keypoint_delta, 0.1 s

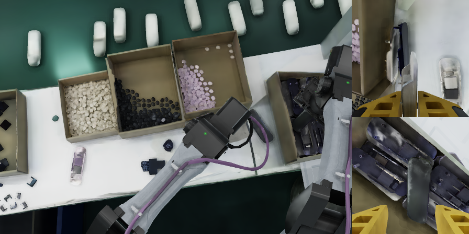R 334 983 264, 9 99 14, 72 3 -70, 42. L 75 1008 200, 3 96 27, 34 24 -91, 9. Camera 1107, 0 97 24, 100 0 0

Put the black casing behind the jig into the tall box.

R469475483493499500481504501 L463475486491494524498496506
